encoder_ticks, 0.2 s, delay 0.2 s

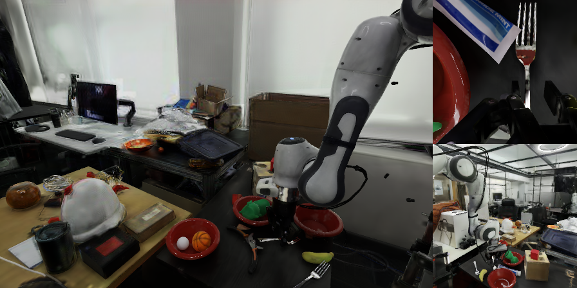R joints 1 55 4 -117 -18 170 -53, 520 76 40, -2 1 -100, -95 30 2, 34. Camera 247 611 586, 69 -63 -35, -67 -74 0
2054,2673,2095,720,1844,3985,1448,34

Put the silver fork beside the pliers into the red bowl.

2069,2676,2082,722,1841,3996,1471,0
